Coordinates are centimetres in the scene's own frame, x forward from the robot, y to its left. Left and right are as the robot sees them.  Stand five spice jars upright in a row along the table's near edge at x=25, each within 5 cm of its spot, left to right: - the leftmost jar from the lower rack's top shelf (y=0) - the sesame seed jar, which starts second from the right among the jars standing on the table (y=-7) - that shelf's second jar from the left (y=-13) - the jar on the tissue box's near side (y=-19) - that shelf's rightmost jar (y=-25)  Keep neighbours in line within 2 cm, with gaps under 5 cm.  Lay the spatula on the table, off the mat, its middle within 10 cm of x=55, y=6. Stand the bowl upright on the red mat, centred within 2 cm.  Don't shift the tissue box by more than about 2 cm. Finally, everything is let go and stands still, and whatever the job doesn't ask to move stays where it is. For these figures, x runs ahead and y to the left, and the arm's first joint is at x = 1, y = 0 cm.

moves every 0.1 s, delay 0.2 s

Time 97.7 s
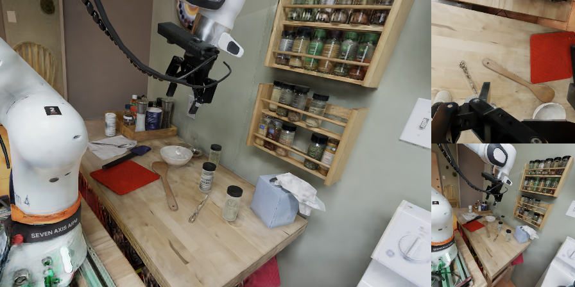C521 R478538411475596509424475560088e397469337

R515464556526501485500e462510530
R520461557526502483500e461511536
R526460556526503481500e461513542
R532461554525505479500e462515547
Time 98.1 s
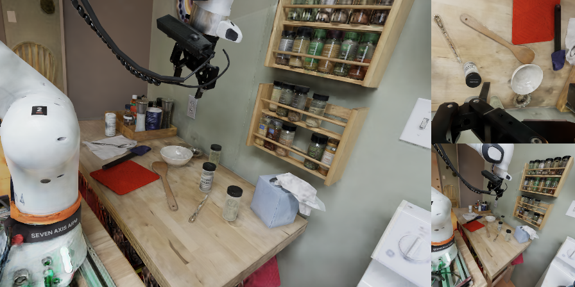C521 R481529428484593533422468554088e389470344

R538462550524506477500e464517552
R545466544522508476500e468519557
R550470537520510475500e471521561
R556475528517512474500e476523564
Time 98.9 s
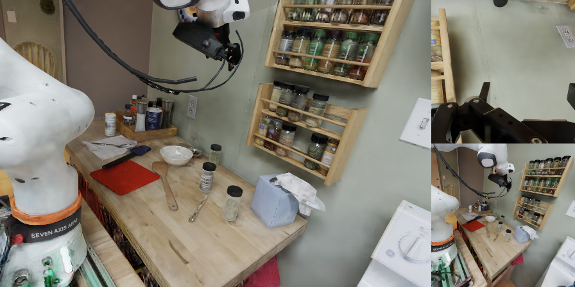C521 R505510457526567570419477553088e375478373

R564503482504519478500e501528561
R560507476502519480500e505528558
R556510471501519482500e507527553
R550512469499518485500e509525547
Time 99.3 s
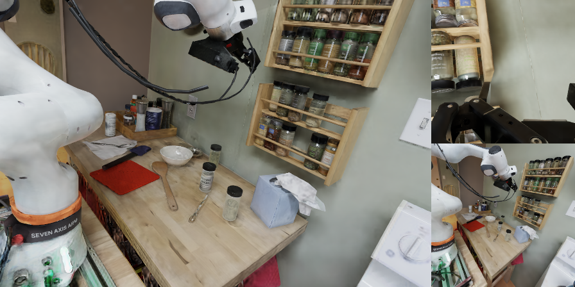C521 R523510456550553568426487565088e375484390

R543512468498516487500e509524541
R535510471498514489500e509521535
R527507475498511490500e507518528
R518503482498508492500e504515520
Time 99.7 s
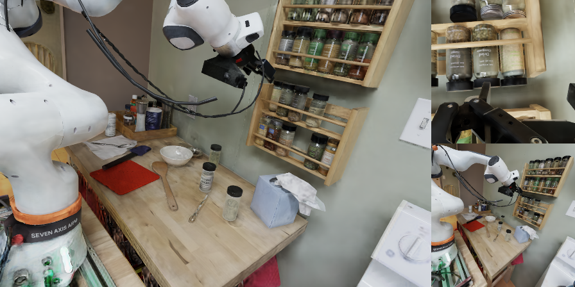C521 R538514448567545559436494577088e378489402

R510500489498505494500e501512513
R505497493498503495500
R503497496498502496500
R503497496498502496500
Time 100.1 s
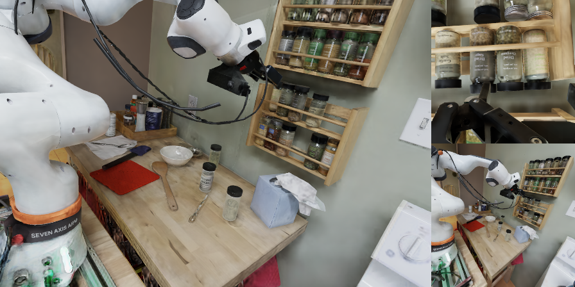C521 R543517444573543554442497581088e380491408

R503497496499502496500
R503498496499502497500
R503499497499502497500
R502499498
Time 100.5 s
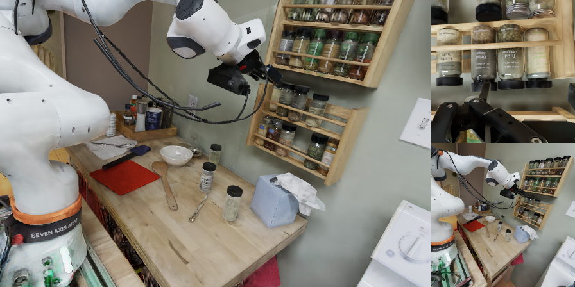C521 R543516444574542553442498582088e380492408

hold
hold
hold
hold
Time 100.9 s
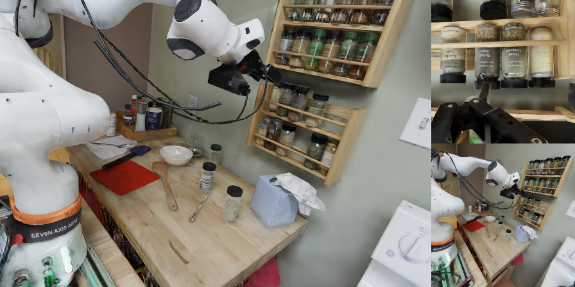C521 R544516443575540552443500582088e380493409

hold
hold
R501501501500499501460
R503501501500499501460
R507502503500499501462
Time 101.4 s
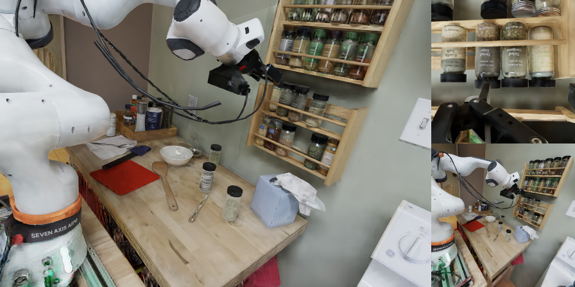C521 R544516443576540551444501583087e380494410

R512503506500499501472
R519504510500499501481
R525504514500499501491
R529503516
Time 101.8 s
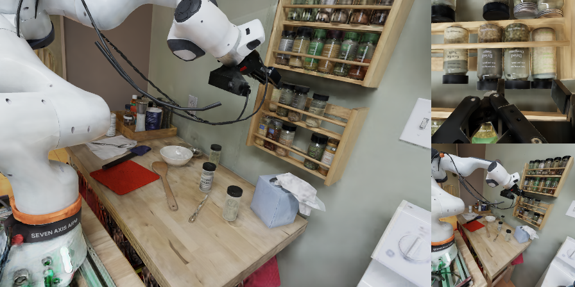C521 R545517443576541551444501583053e381494411

R531501518
R529499518
R526497518
R522496517
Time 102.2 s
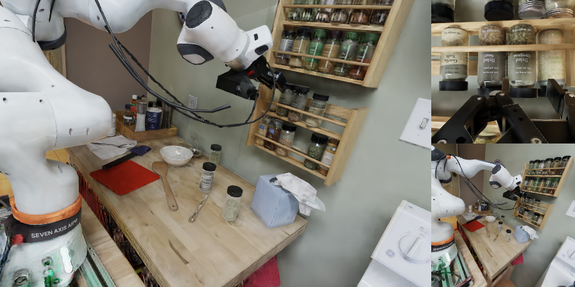C521 R551519445576542550444501583047e387493414

R519495516
R517495515
R517495515
R516495514
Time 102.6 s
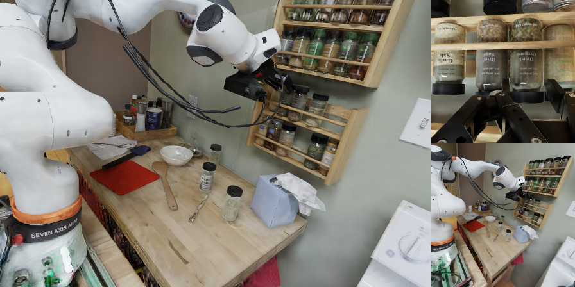C521 R557520449576542550444501583047e393492417

R515495513
R512494511
R510494509
R507494507
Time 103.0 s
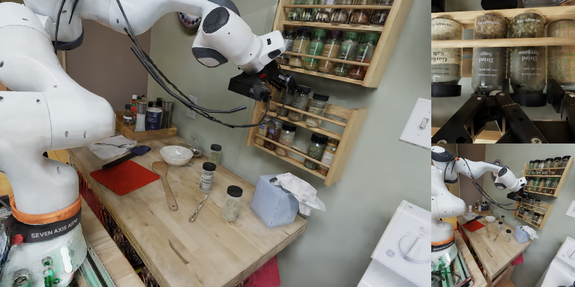C521 R560520451575542550444501583047e396492418

R506494507
R505494506
R504494506
R504495506
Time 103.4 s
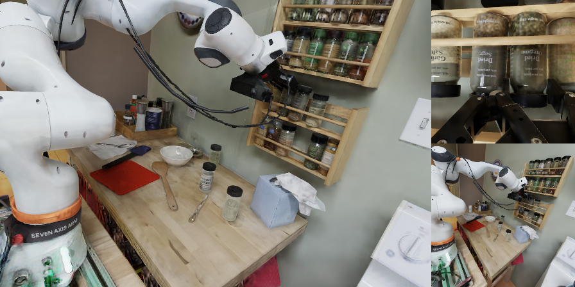C521 R561520452575542550444501583047e397491419

R503495504
R502497502
hold
hold
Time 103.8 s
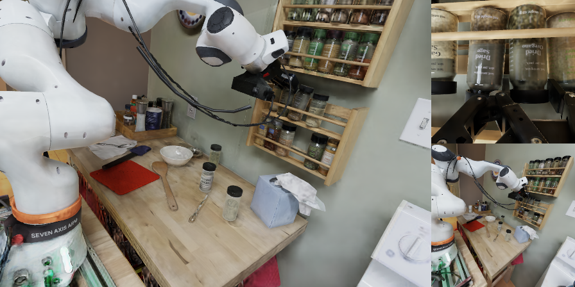C521 R562518453575541551443500582047e399490418

R499502499
R499502499
R498502499
R498502499
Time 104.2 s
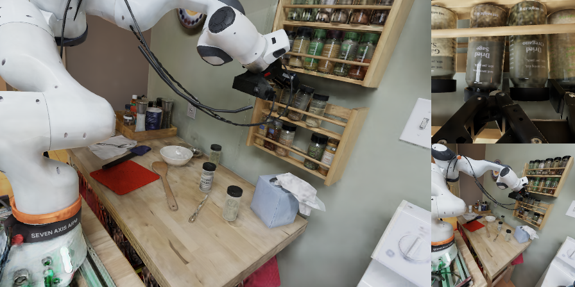C521 R563518453575541552443500582047e399489417

R498502499
R498502499
R498502499
R498502499
R499501499
R499501499
R499501499
R499501499
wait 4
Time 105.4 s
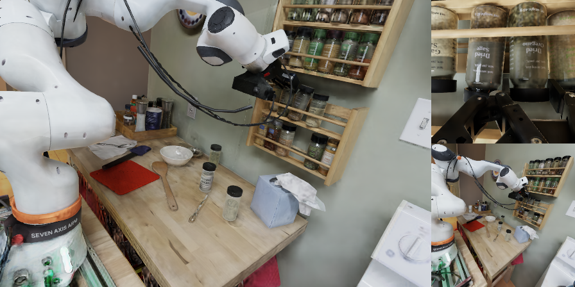C521 R562518453575541552443501582047e399489418

hold
R499500500501500500460
R499500500501500500460
R499500500501500500460
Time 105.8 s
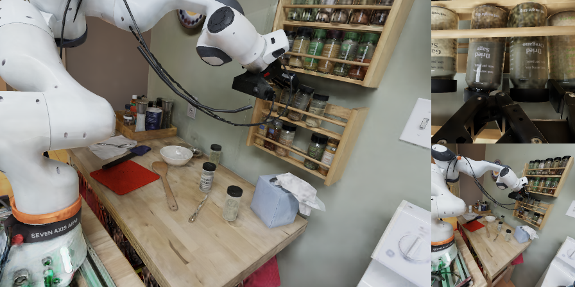C521 R562518453575541551443501582047e399490418

R499500500501500500460
R499500500501500500460
R499500501501500500460
hold
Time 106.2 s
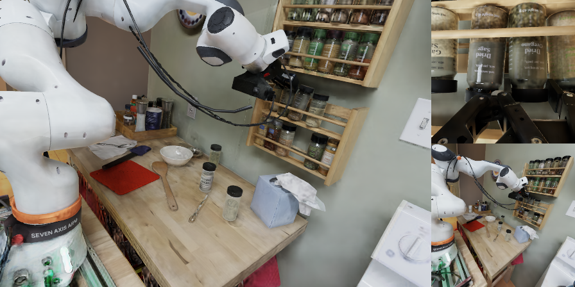C521 R562518453575541551443501582044e399490418

hold
hold
hold
hold
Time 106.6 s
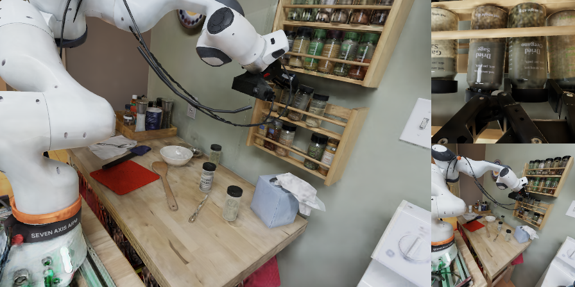C521 R562518453576541552444500583044e399490418

R499499501501499499490
R498497500503499496490
R497495500504499493490
R496491499506499490490
R496488498506499488490
R495485497507499486490
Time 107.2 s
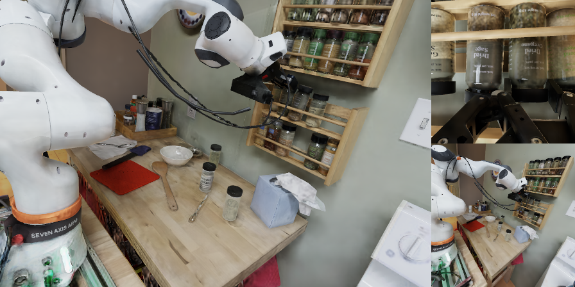C521 R562518453577536553443498582044e398490418

R494483496508499485490
R492482494508499484490
R490481492508499483490
R487477490508499483490
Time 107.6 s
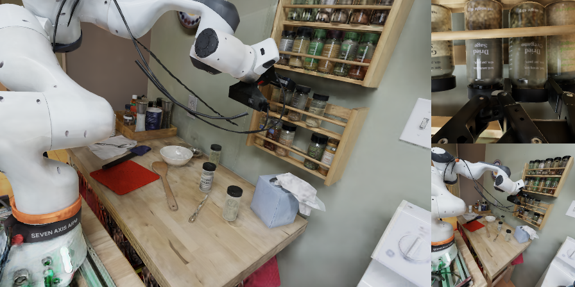C521 R560517453580522556444497582044e394494419

R485473489508499484490
R482469488506500486490
R480467488505500488490
R481470490500499496490
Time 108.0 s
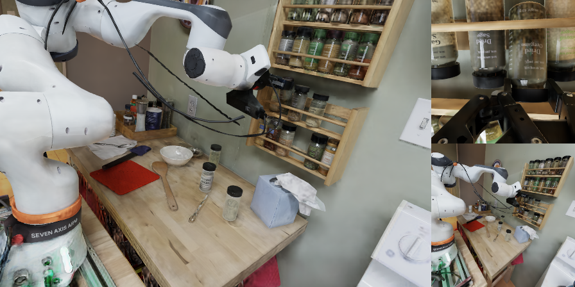C521 R557513450582506556444496583044e389500421

R482474492495498502490
R483478491491497509490e486481477
R484481489489498514490
R475487481488494517490
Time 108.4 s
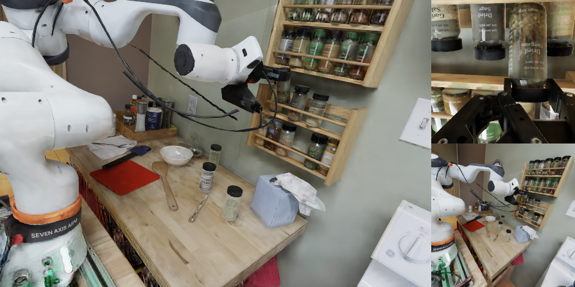C521 R551507447582503556444499583044e383502419

R467492476487489518490
R458509466489481516490
R452525460490474515490
R453548455493469512490
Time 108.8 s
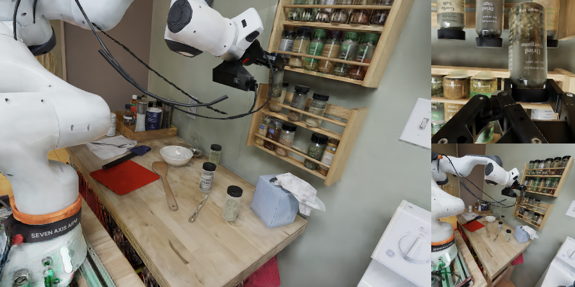C521 R543502441577522559439504579044e378497410

R455562453494466507490
R458571453496463504490
R459573453497462502490
R461572453499461502490
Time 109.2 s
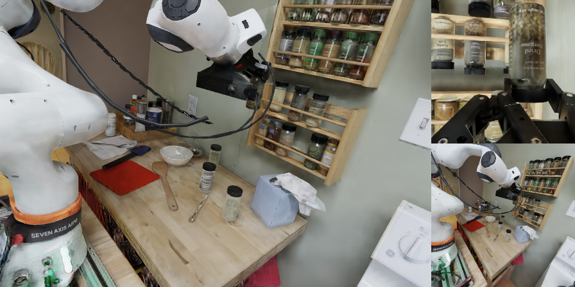C521 R528515428555535576419502558044e376488398

R463569451500461501490
R466567449500461501490
R467566448501460501490
R469563448502460502490
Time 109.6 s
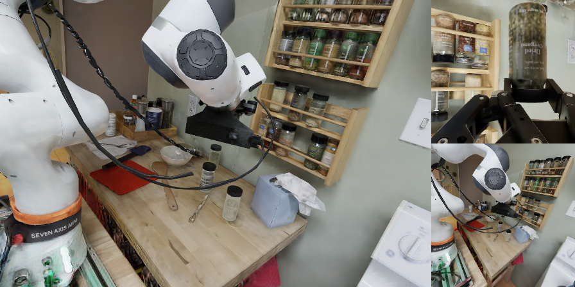C521 R513538414523541588403502524044e390474389

R470561447503460502490
R474561450503463502490
R476561452504467502490
R481561459504474502490
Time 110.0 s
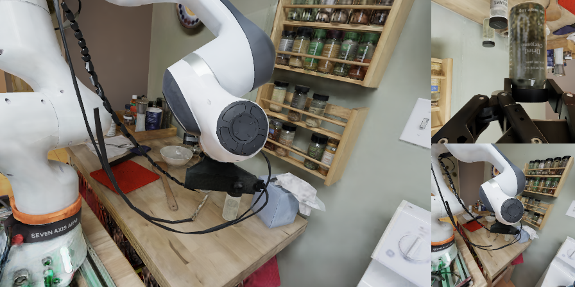C521 R500560400489545589401500487044e416463376

R485564464504480501490
R491563472503488500490
R494562477503492500490
R497554482502495500490
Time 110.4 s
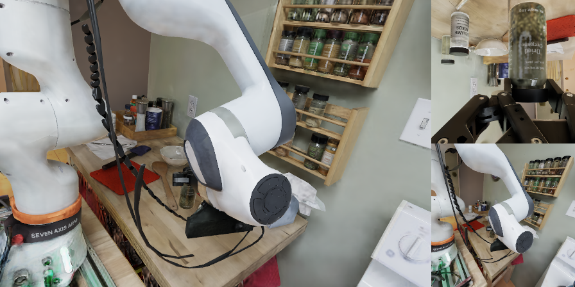C521 R492579390467543584407498464044e437463360

R499547485502497500490
R502535487502497499490
R503527489502497499490
R504518489501497499490
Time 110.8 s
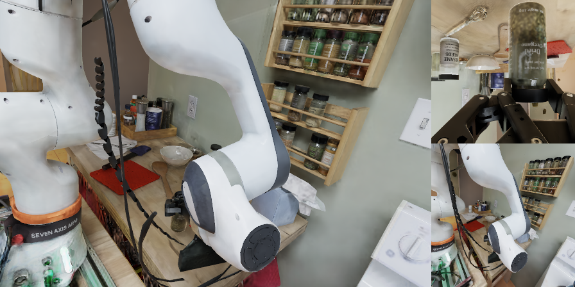C521 R490595387464542583408498461044e450467350

R504512490
R504507490
R504504490
R503503490
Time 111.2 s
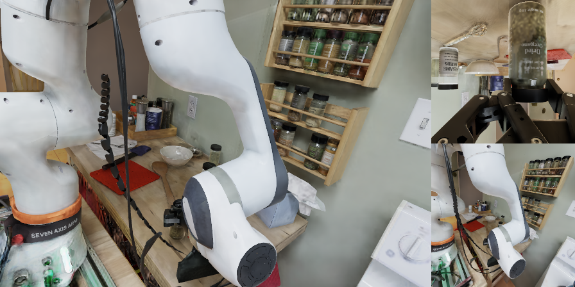C521 R490601387463541583408498461044e455470346

R502502490
R502502491
R502502491
R502502492
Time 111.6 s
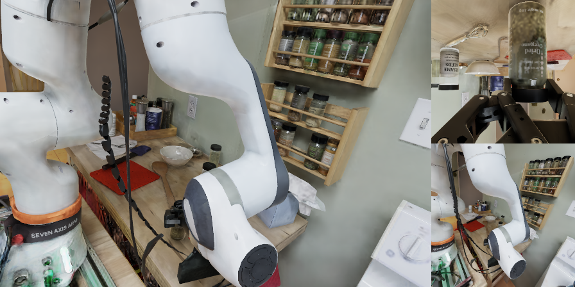C521 R490601387463541583408498460044e456470346

R502502494
R500502496
R500502498
R499501499
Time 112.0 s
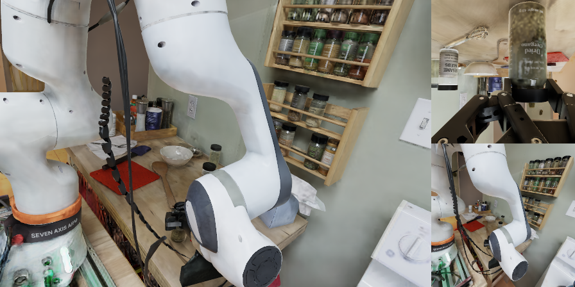C521 R491601385463542583409499459044e456470345

hold
hold
hold
hold
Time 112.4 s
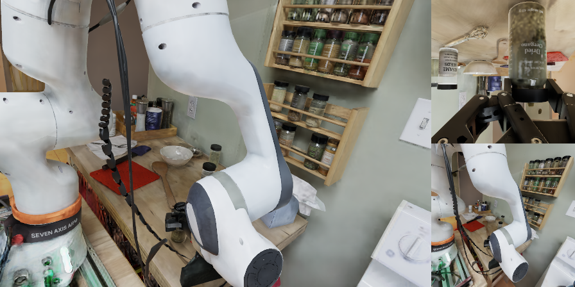C521 R491601385462541583409499459044e457470345

R499501500500500500528
R499501500500500500528
R499501500500500500528
R500501500500501500522
R501500501500501500513
